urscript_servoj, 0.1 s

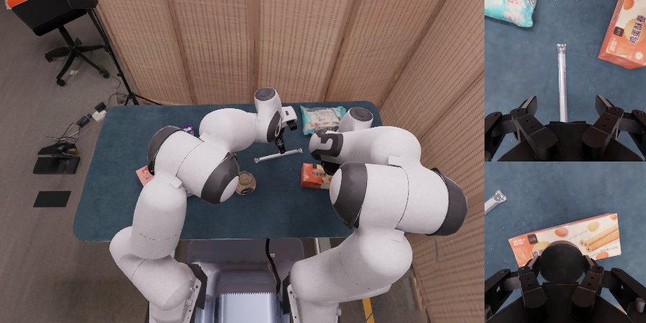R joints 9 1 -19 -145 1 146 -38, 452 -334 125, 0 0 -100, -30 -95 0, 62. L joints -38 28 7 -109 -23 146 14, 560 -122 116, 6 -24 -97, -96 -29 1, 85. Camera -124 -10 1124, 50 4 -86, 6 -100 -1
servoj([0.1537, 0.0225, -0.3312, -2.5290, 0.0088, 2.5510, -0.6712]) # right
rq_move(70) # right
servoj([-0.6625, 0.4950, 0.1147, -1.9035, -0.4080, 2.5470, 0.2486]) # left
rq_move(0) # left

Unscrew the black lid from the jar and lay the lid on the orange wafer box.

servoj([0.1497, 0.0289, -0.3353, -2.5198, 0.0121, 2.5450, -0.6826]) # right
rq_move(190) # right
servoj([-0.6809, 0.5250, 0.1298, -1.8650, -0.3791, 2.5297, 0.2155]) # left
